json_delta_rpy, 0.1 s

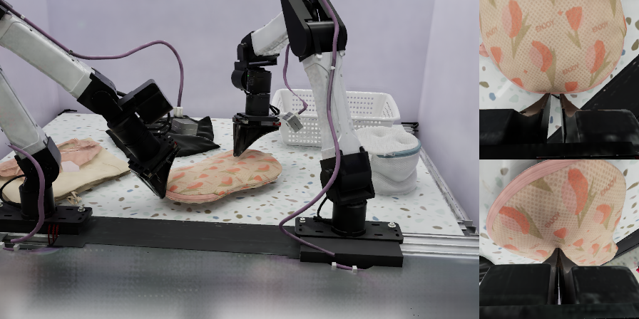R 280 -72 65, -19 4 -98, -91 -38 16, 0. L 108 82 42, 41 -41 -81, -71 -70 0, 13. Camera -948 -181 547, 92 8 -37, 9 -100 1

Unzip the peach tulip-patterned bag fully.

{"left": {"position": {"x": -5.2, "y": -5.4, "z": 0.0}, "rotation": {"roll": 0.0, "pitch": -0.2, "yaw": 2.8}, "grip": 0.13}}
